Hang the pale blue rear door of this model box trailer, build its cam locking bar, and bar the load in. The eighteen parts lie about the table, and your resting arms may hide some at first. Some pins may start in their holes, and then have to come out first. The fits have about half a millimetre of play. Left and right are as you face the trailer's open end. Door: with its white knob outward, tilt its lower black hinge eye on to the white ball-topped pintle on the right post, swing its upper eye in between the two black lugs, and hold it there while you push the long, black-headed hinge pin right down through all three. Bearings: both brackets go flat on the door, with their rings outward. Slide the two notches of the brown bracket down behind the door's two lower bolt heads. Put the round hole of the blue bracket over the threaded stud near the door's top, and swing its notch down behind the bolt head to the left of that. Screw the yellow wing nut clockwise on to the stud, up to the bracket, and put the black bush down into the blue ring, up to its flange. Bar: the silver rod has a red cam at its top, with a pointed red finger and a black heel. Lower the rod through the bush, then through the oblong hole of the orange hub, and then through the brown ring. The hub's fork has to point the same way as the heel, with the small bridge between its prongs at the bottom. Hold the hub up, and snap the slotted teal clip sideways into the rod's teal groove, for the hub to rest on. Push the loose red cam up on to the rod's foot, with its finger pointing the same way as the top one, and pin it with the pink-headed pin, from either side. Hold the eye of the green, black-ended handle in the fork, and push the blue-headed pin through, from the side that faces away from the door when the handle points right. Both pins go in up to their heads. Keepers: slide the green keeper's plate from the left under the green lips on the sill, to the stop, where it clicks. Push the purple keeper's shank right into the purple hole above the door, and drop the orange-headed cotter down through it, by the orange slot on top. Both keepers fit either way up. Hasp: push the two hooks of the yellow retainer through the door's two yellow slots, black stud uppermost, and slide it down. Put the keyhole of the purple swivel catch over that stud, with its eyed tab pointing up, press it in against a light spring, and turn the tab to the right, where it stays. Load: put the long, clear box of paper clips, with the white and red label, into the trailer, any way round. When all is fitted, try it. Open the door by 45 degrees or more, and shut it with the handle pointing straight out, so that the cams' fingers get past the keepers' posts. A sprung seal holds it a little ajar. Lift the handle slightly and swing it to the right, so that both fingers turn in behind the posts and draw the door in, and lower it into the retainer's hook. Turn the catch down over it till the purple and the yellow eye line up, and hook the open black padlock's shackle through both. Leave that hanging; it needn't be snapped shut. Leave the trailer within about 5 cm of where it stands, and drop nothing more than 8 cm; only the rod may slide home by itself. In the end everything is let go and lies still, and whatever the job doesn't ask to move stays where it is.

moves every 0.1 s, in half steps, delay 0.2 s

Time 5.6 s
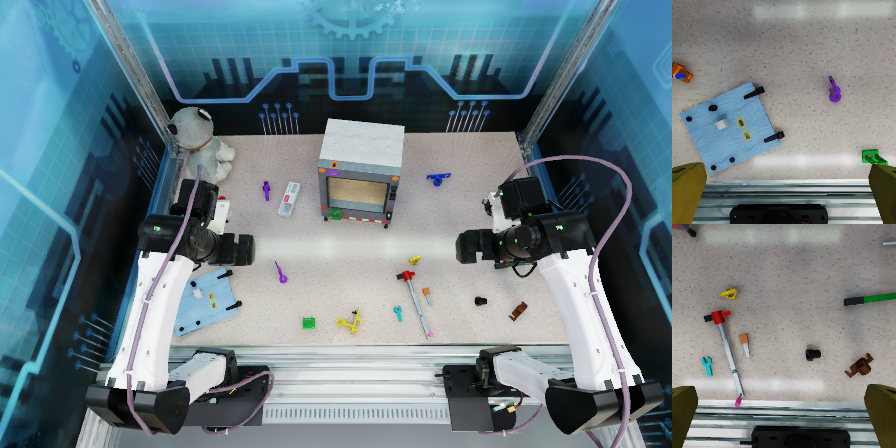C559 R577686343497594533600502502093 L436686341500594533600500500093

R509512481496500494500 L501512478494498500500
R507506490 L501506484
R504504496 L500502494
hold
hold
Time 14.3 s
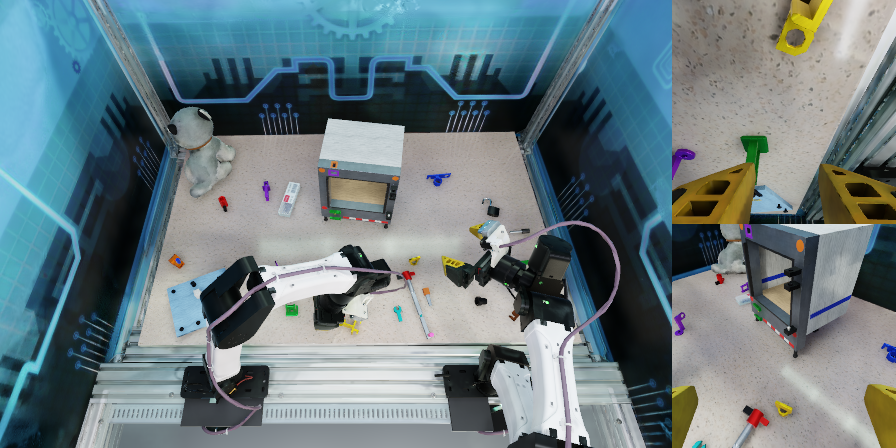C559 R563690351434531568571499570093 L484729324463593497508500400036

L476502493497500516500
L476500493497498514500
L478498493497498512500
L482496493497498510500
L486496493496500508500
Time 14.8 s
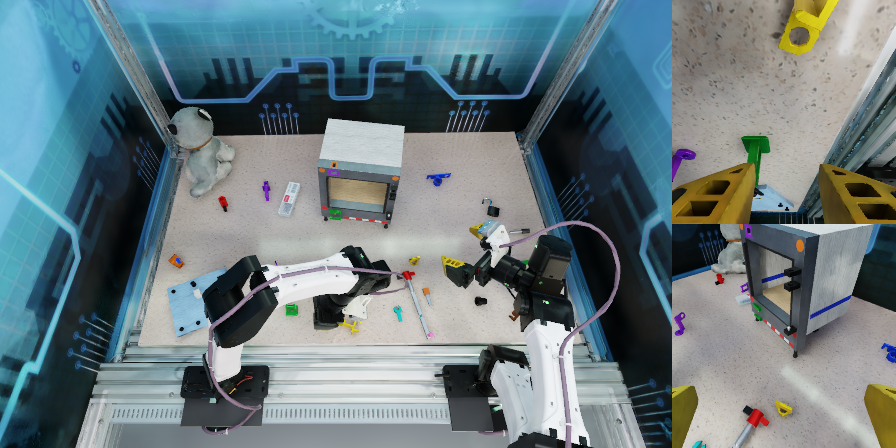C559 R563690351434531568571499570093 L483730324460592497507500400036

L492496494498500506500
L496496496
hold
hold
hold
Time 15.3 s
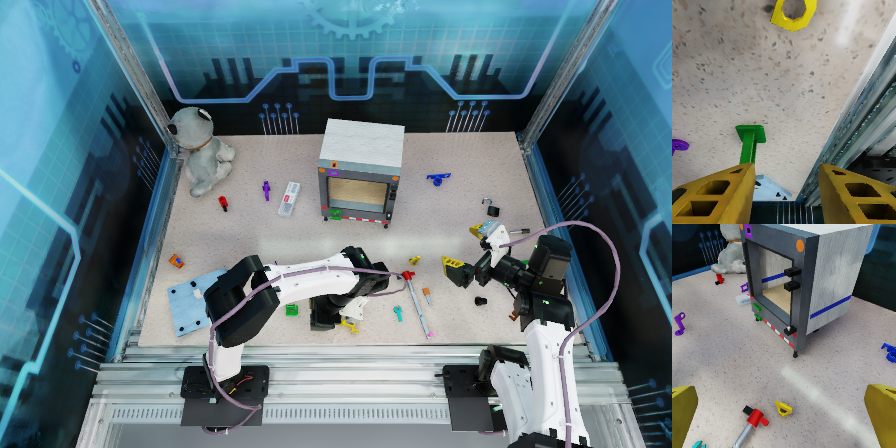C559 R563690351434531568571499570093 L481729323456590496508499400036

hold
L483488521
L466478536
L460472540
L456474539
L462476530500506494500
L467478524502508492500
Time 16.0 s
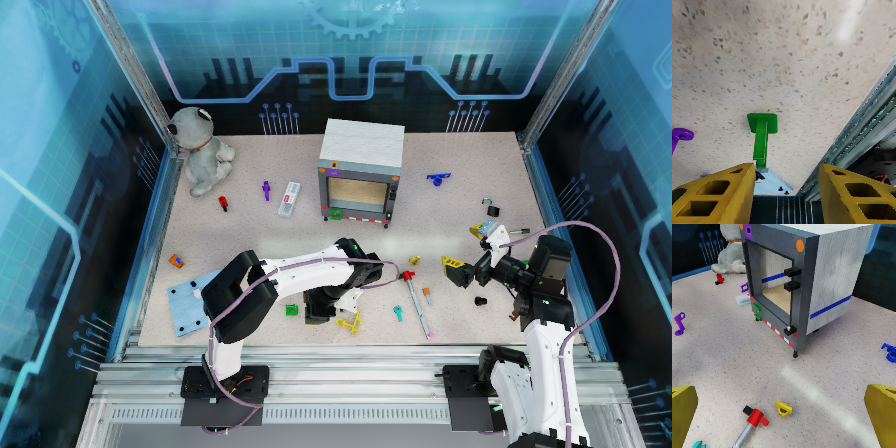C559 R563690351434531568571499570093 L476729327454589494511499401036

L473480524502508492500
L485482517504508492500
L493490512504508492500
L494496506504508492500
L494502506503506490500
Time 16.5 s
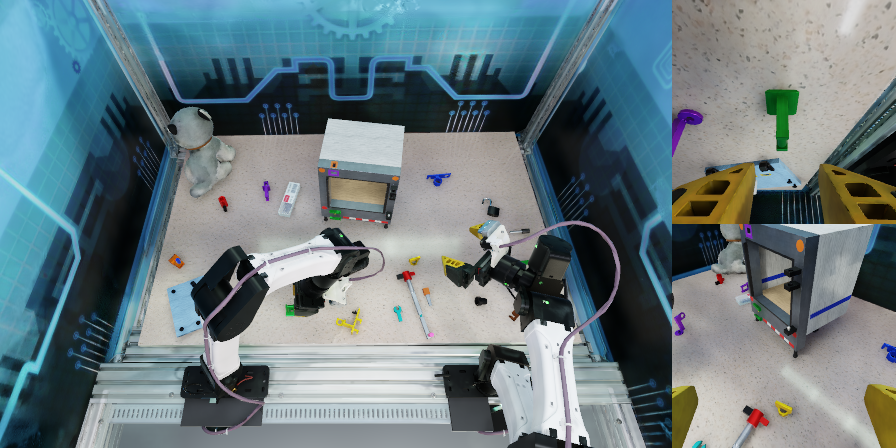C559 R563690351434531568571499570093 L471728331453588493511498401036

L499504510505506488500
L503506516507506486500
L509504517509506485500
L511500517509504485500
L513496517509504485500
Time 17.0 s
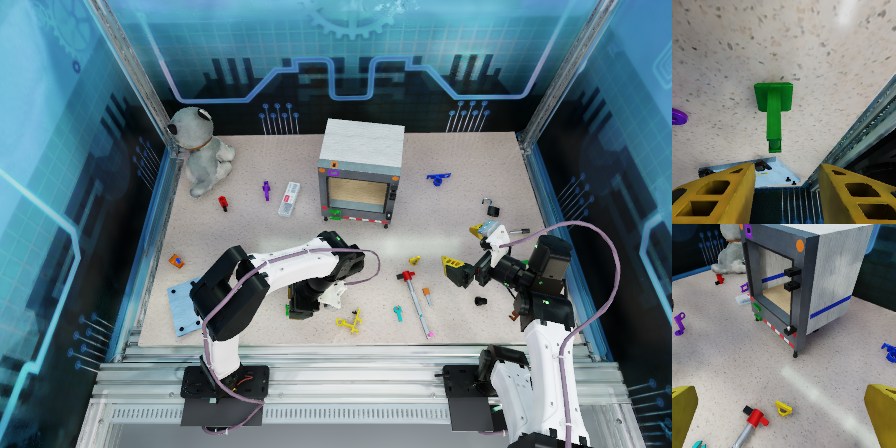C559 R563690351434531568571499570093 L467730329451587491510495401036

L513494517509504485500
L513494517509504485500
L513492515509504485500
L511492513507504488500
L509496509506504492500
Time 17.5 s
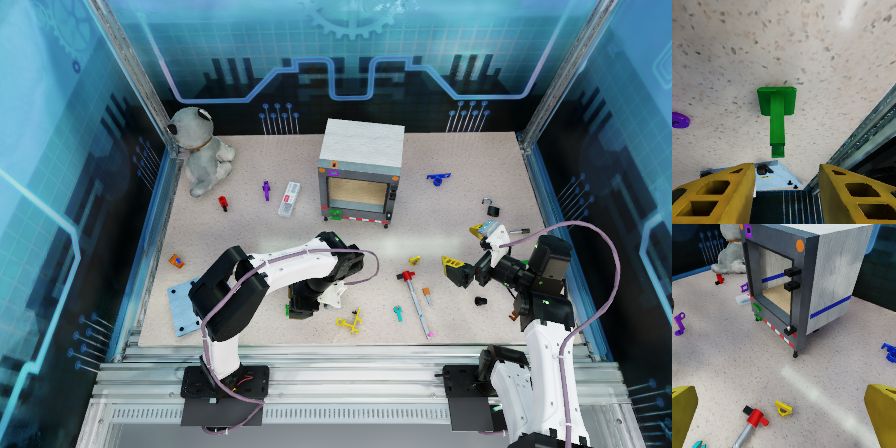C559 R563690351434531568571499570093 L468730330454588493510497401036

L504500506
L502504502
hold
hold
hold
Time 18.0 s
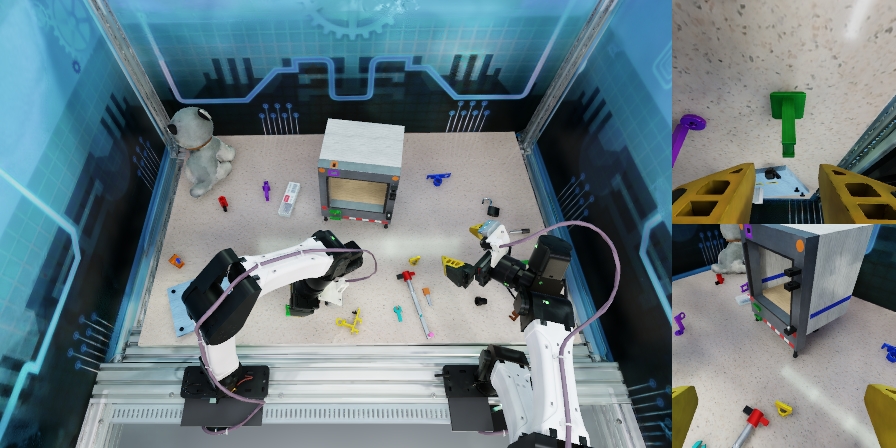C559 R563690351434531568571499570093 L469729332457590496508499400036

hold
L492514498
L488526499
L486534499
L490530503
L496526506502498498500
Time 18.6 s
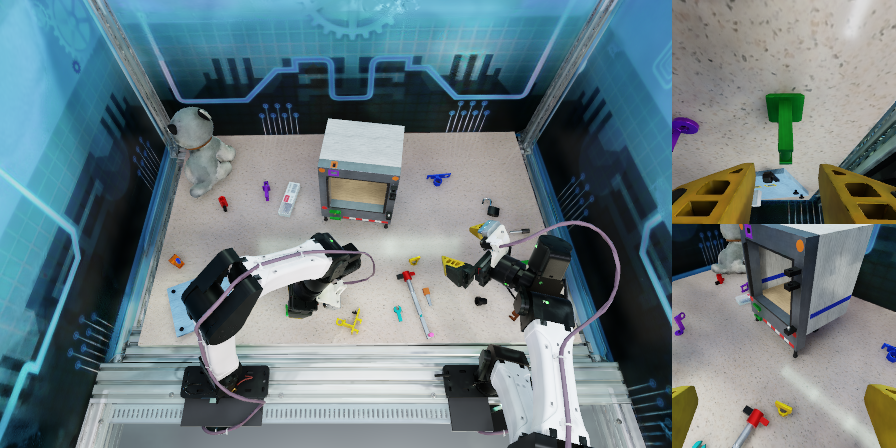C559 R563690351434531568571499570093 L467732331456590495508498400036

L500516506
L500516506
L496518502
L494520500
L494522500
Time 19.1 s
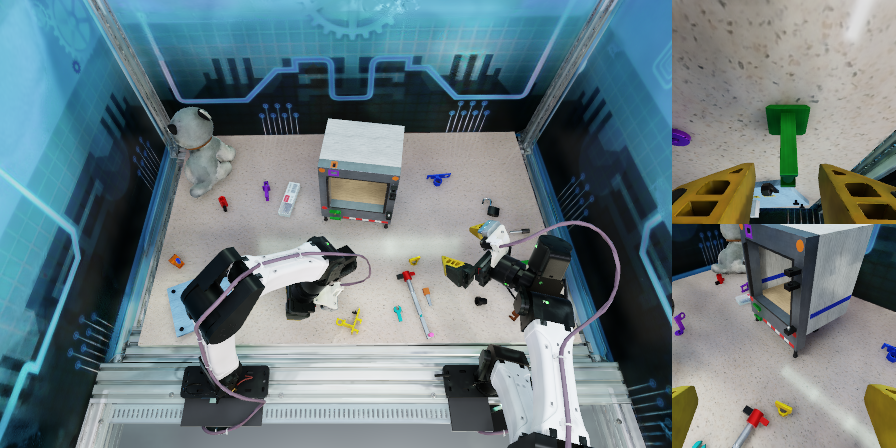C559 R563690351434531568571499570093 L466736331457590496509499400035

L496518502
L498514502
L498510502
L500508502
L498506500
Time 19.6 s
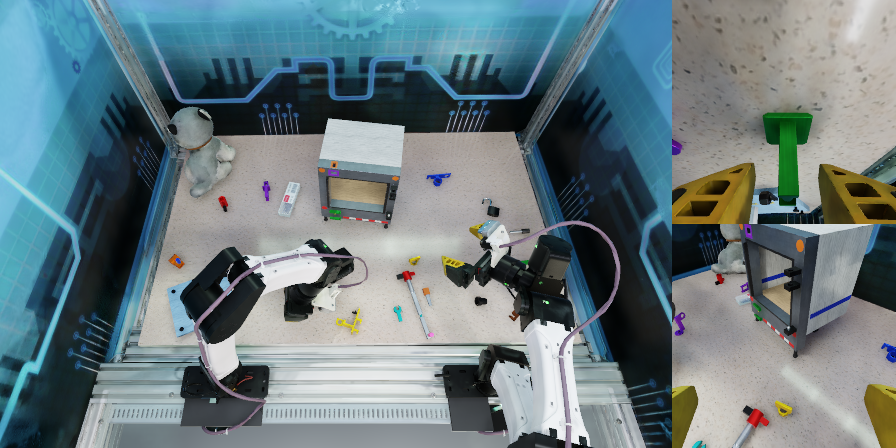C559 R563690351434531568571499570093 L465738331457590496509500400035

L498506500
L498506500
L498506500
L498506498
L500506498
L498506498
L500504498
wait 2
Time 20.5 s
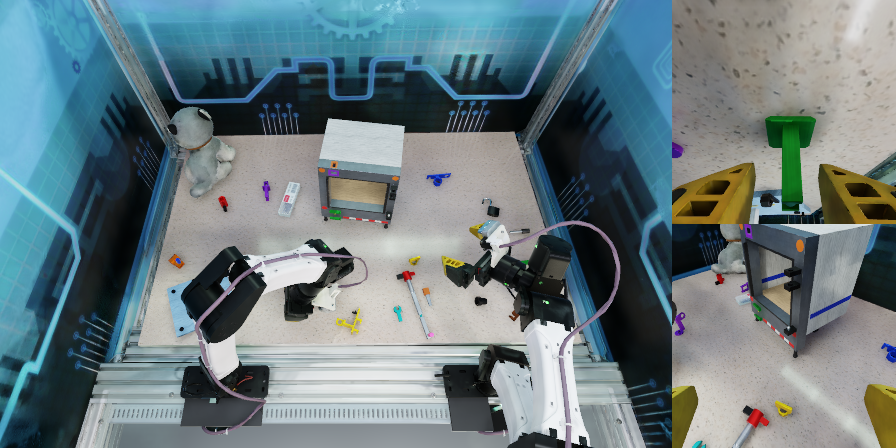C559 R563690351434531568571499570093 L465739331457590496509500400035

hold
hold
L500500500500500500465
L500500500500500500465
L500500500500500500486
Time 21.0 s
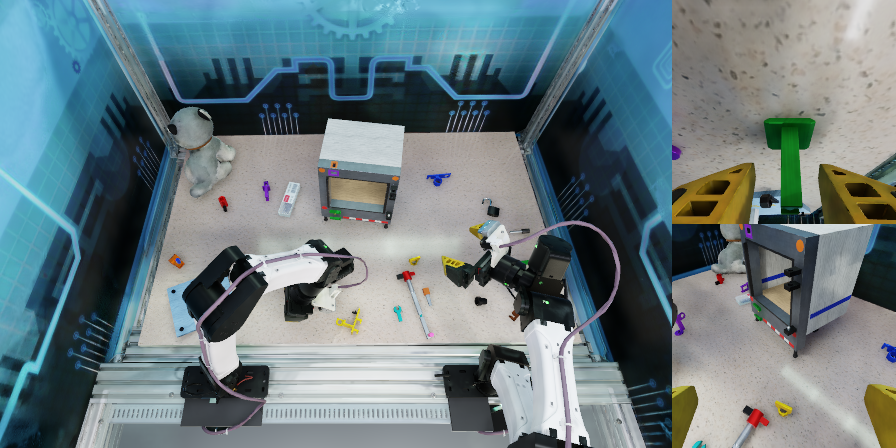C559 R563690351434531568571499570093 L465739331457590495509499400014

L500500500500500500493
L500500500500500500493
L500500500500500500493
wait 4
L504470494
L507440488502500498493
L522434463506498496493
L532432440509494491493
L541438417511490489493
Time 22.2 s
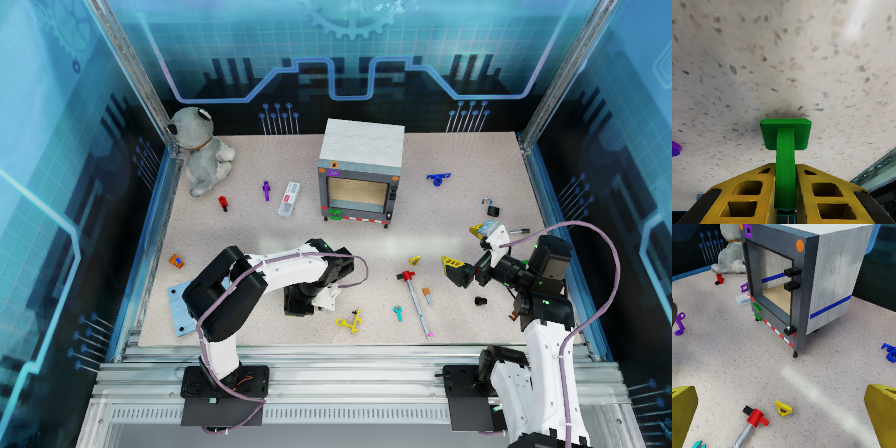C559 R563690351434531568571499570093 L465737331456590495509499400008

L528452430507486490493
L526458430507478490493
L530460426509476487493
L535456416513474483493
L528460430511478485493
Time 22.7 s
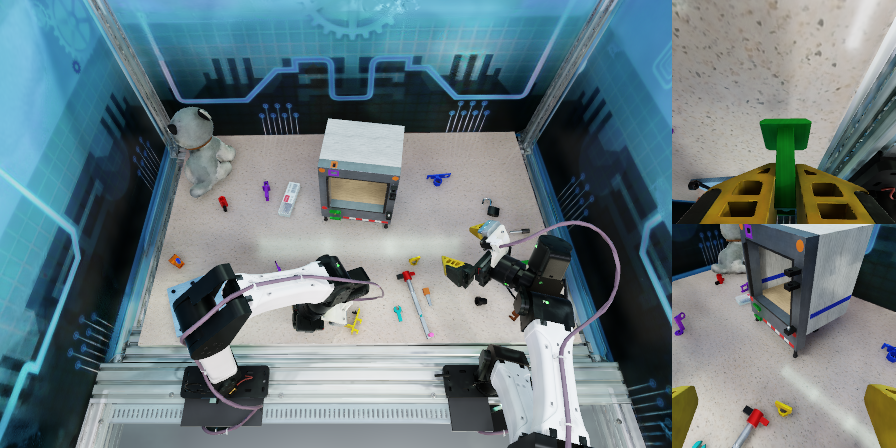C559 R563690351434531568571499570093 L473730320460592503509507401008

L527462446515470479493
L528464458520464473493
L530466474526462464493
L531468488532462460493
L525480515533460458493
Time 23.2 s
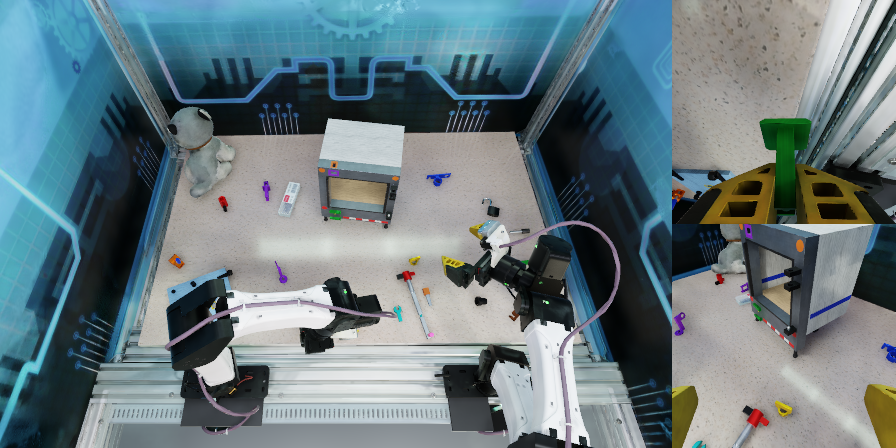C559 R563690351434531568571499570093 L479726309469595509521516404008

L524486535535460458493
L525488547537460456493
L529486556539462452493
L530486562541464449493
L530484568541462449493
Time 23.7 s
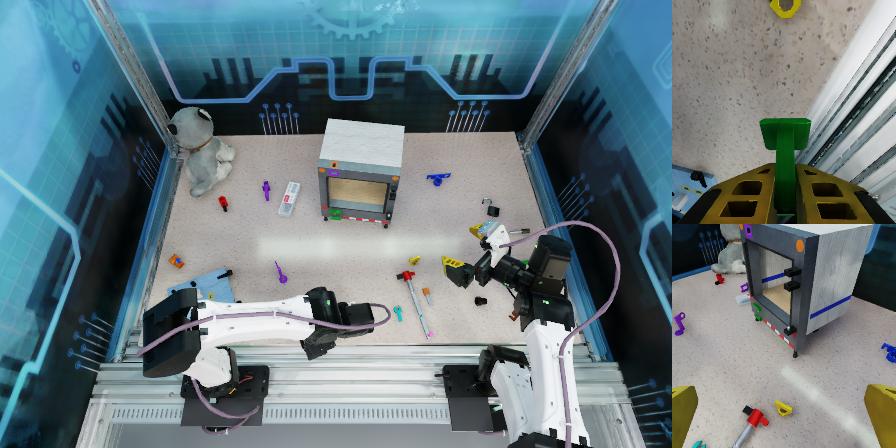C559 R563690351434531568571499570093 L480725311482596521540526412008

L532482570543464447493
L534480572543464447493
L534478572545464445493
L537474574545464445493
L539470576545464443493
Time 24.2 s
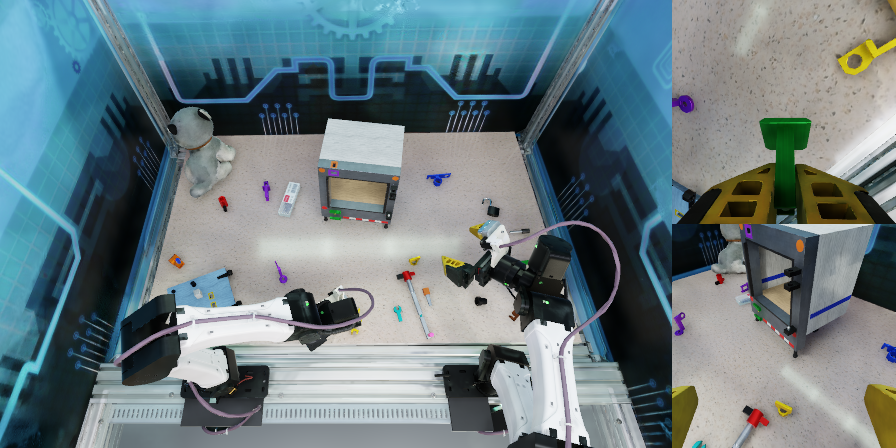C559 R563690351434531568571499570093 L480728321496592540562533429009

L539466578547462443493
L537464584546462441493
L533464586546464439493
L530462596548464439493
L528458602550466437493
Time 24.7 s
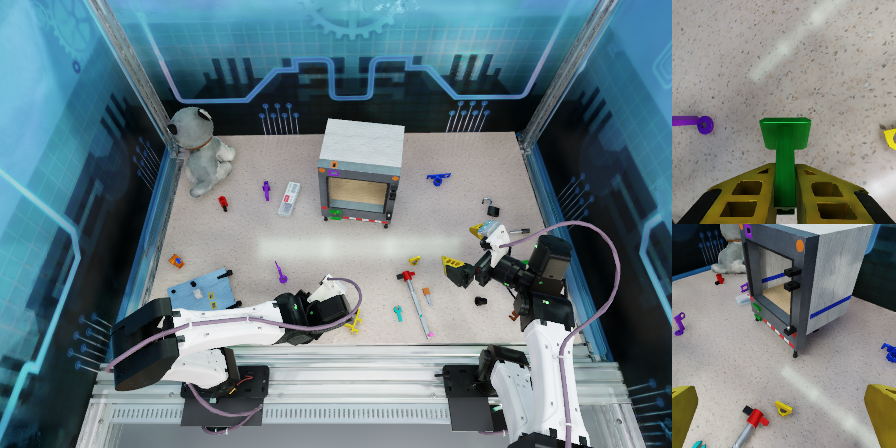C559 R563690351434531568571499570093 L481730332504582558580533449009

L527456613548468439493
L523456617546472441493
L525458607543478449493
L520460605539484456493
L518458605538490460493
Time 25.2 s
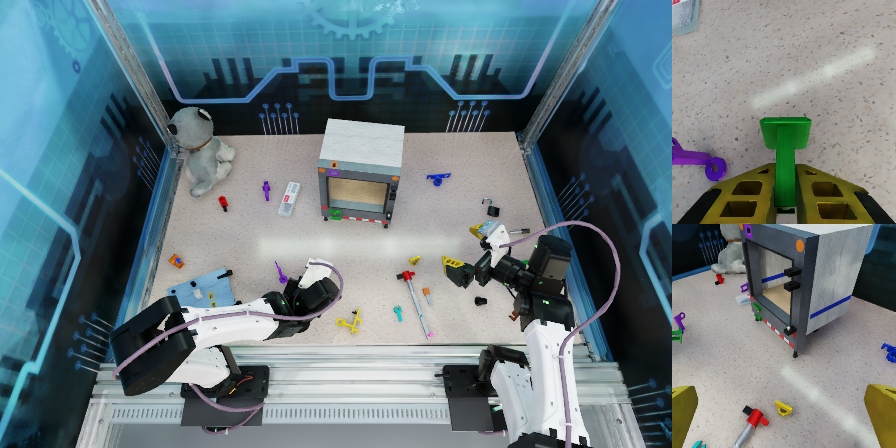C559 R563690351434531568571499570093 L478733348507568573594521472009

L513458611536492462493
L519458587532498466493
L521458585530502468493
L519460589528504470493
L508464602528502470493
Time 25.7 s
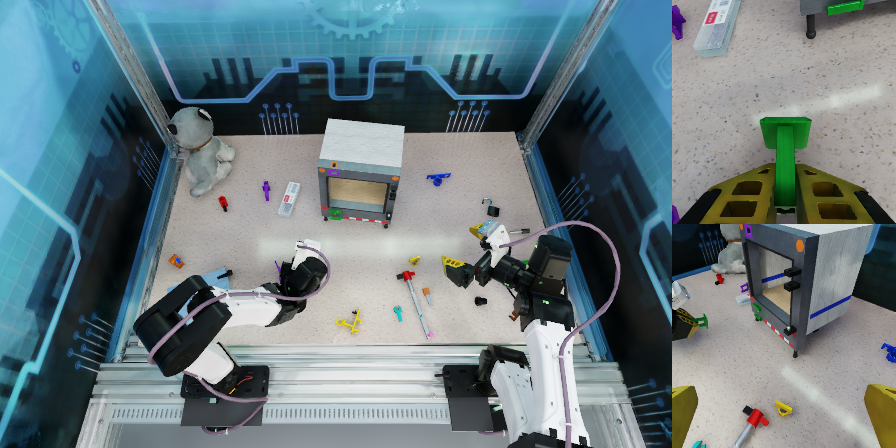C559 R563690351434531568571499570093 L475735363506559580598514483009

L515458585526504472493
L526444593532506470493
L534434600534508470493
L530436604534506472493
L526438595532506474493
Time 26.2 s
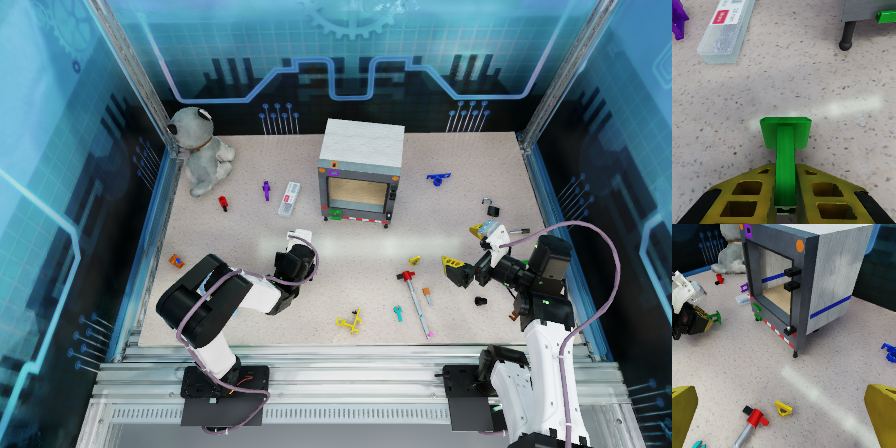C559 R563690351434531568571499570093 L470741375506557582599509487009

L531438574531506476493
L544436557529508478493
L553436545527508480493
L555436541527506482493
L552438537525506482493
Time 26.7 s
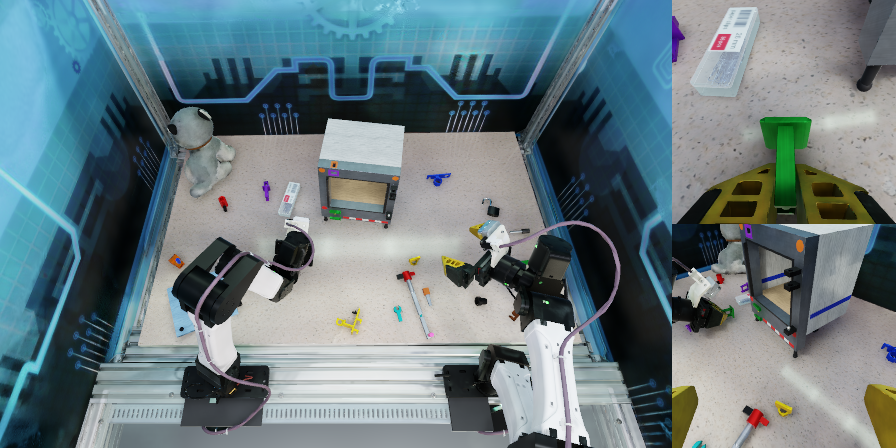C559 R563690351434531568571499570093 L470741384508554584599505488009

L552440533523504483493
L550440533523504485493
L548442533523502485493
L542446530521500485493
L534450528519500485493
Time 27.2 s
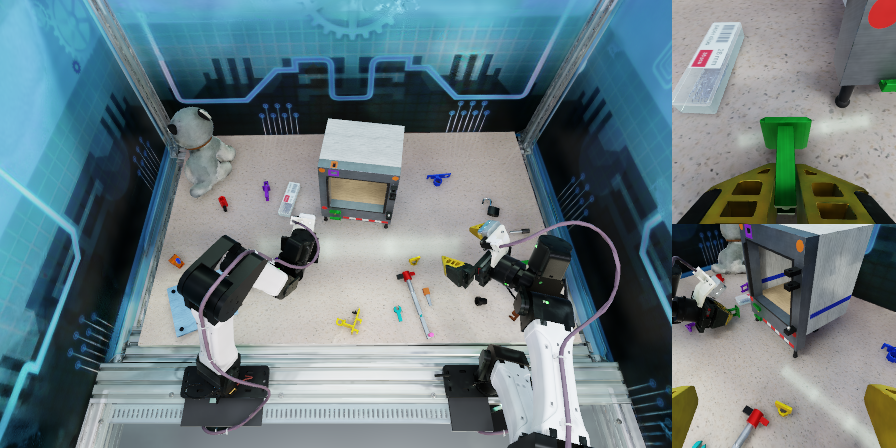C559 R563690351434531568571499570093 L475740386510552585599504485009

L530448526519500485493
L526450526519498485493
L526450524519498485493
L526450524519498485493
L526450524519500485493
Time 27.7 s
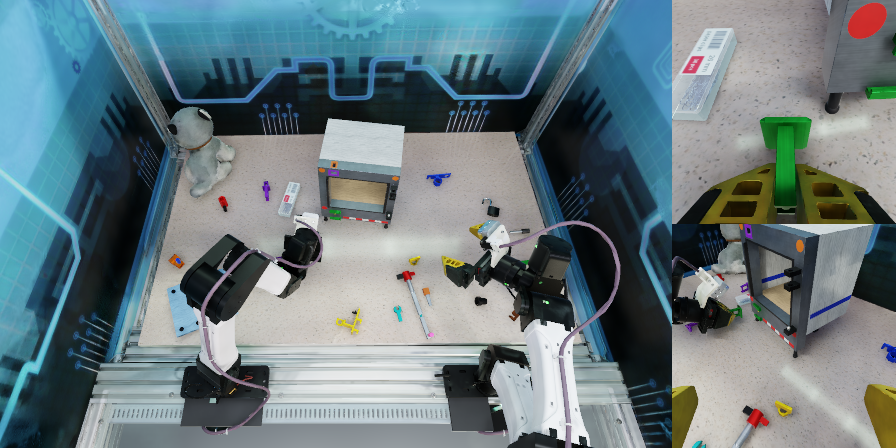C559 R563690351434531568571499570093 L476740386511552585599505485009

L523454523517500485493
L515462517515500487493
L511474511511500489493
L506482506508500494493
L504490504
